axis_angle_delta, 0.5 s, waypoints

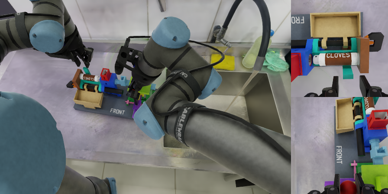R 403 115 453, 5 42 -90, 99 -11 0, 27. L 527 331 435, 0 0 -100, 10 99 0, 35. Camera 73 10 1020, 47 8 -88, 9 -100 -4

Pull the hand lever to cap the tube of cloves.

right position: 0.3 3.1 -1.1; rotation: -0.87 0.48 -0.09 0.6; gripper: 0.0
left position: 0.0 0.0 0.0; gripper: 3.5
